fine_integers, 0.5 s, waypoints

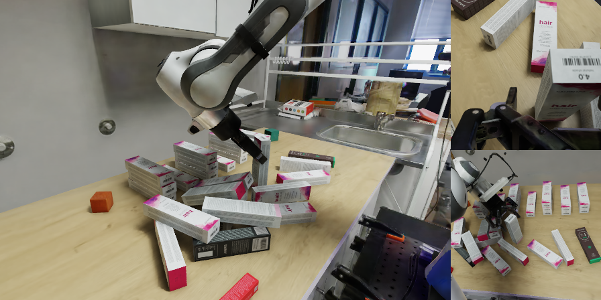R 485 28 109, -38 -61 -70, -85 52 1, 88. Camera 135 569 365, 62 -70 -35, -75 -66 2
48476,2831,10903,11792,-20911,4862,8800

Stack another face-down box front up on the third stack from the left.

47872,2919,11224,12117,-20854,4963,8840
